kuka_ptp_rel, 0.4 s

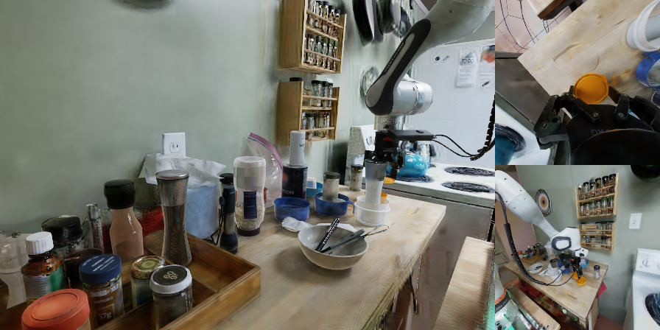R joints 8 5 -40 -143 8 146 -6, 394 -256 88, 1 0 -100, 54 84 1, 79. Camera 94 733 317, 68 -71 -19, -72 -69 1

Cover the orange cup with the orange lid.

PTP_REL {A1 -0.26, A2 1.52, A3 0.14, A4 2.15, A5 1.10, A6 -0.97, A7 -0.89}
GRIP(39.4)
